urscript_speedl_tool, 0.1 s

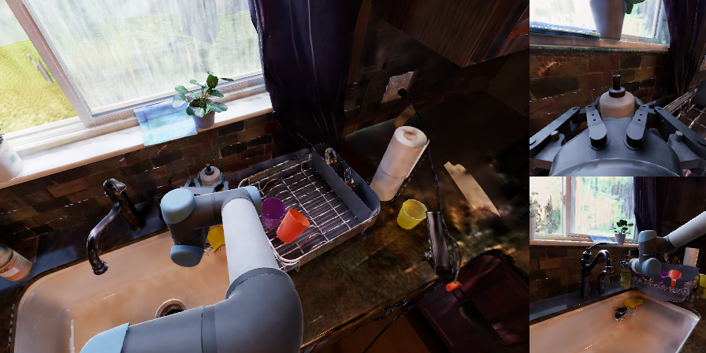R -171 703 575, 6 16 99, 100 0 -6, 59. Camera 861, 0 77 63, 100 0 0

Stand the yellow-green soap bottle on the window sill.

speedl(in_tool([0.019, -0.001, -0.005, 0.00, 0.00, 0.00]), a=5)
rq_move(198)
